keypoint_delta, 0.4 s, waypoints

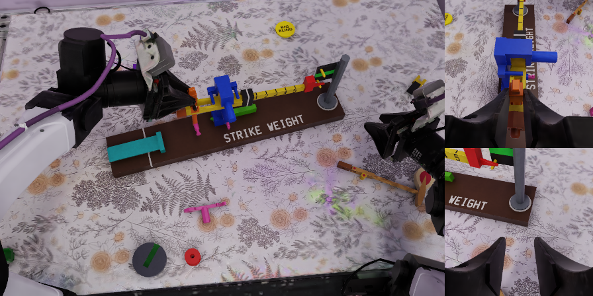R 288 686 373, -48 23 84, 87 0 50, 34. L -67 627 398, 92 28 27, 28 2 -96, 14. Camera 813, -1 91 42, 100 1 0

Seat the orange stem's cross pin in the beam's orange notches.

R500500500496500498504500503 L501498499498496510506496484
